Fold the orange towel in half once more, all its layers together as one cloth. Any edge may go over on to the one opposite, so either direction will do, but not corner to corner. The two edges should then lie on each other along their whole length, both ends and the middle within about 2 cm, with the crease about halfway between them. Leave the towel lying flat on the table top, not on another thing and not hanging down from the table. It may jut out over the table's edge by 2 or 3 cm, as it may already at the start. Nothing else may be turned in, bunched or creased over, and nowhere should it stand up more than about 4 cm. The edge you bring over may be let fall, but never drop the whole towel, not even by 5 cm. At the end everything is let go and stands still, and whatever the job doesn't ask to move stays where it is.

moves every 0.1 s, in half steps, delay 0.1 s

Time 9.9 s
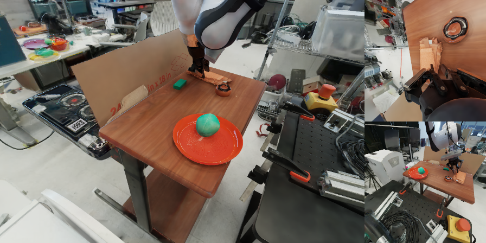C540 R527578420531587539450550429032e584455330

R492394496479498521540
R500362498467498527540
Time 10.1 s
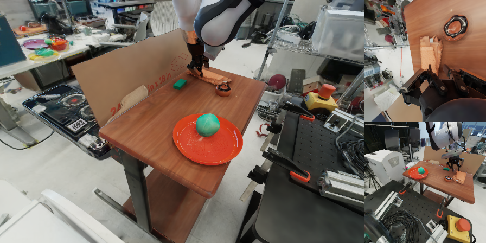C540 R525575421529587539449549429047e585454331

R510390490469500523536
R515428479475498517527
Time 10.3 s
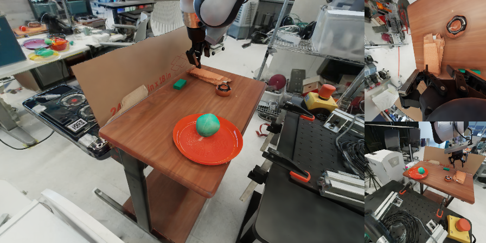C540 R524565423524591534447542427065e589449332

R513474467482498509518
R506506458486498505509
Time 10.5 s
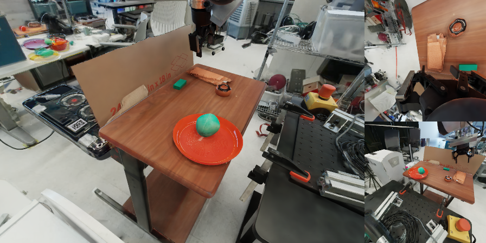C540 R525558425521593531445537425083e593444334

R502518458488498502500
R503514466490498504500
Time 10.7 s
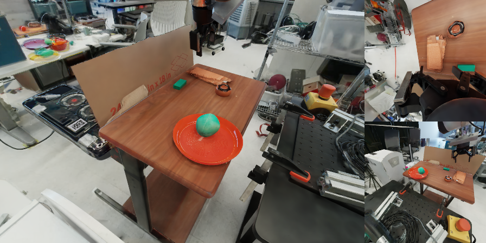C540 R525558423521593529445536425087e593443334

R503506478492498504500
R502496490
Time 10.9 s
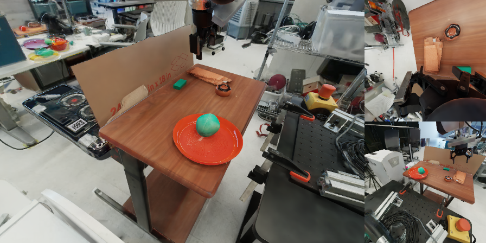C540 R526560420521594527445534424087e593443333

R500492498
R498492502
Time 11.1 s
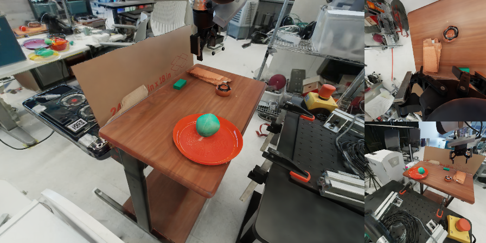C540 R526560419521594526445533423087e594443333

R498496504
R498502502
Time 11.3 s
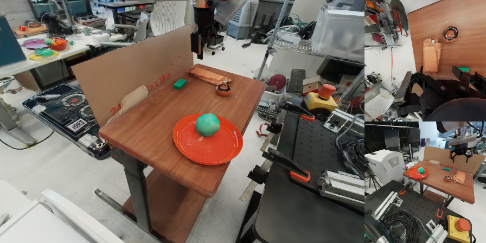C540 R526559419520595525445532423087e595442333

R498504502
R498506502
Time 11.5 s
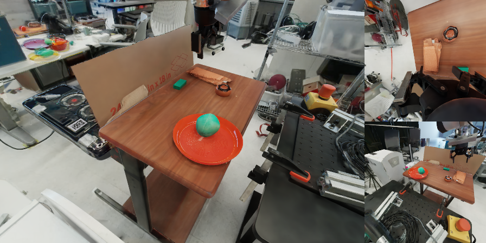C540 R526559420519595525445532423087e595441333

R498504502
R498502502
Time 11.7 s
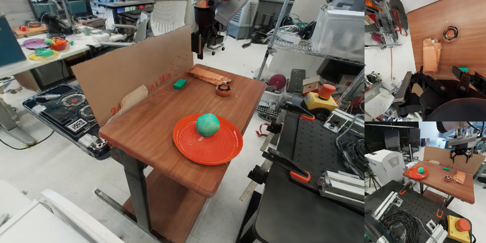C540 R526559419519595525445532423087e595441333

R498502502
R498502502
R498502504
R498502504
R498502504
R498502504
R498502504
R498502504
R498502504
R498502504
R496500504
R496500504
R496498502
hold
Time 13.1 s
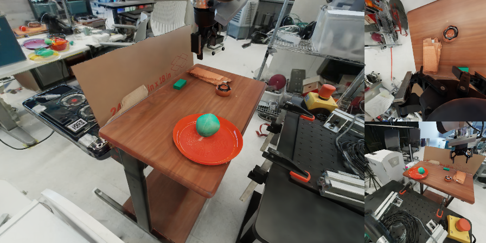C540 R526559420519595525445532422087e595442333

done
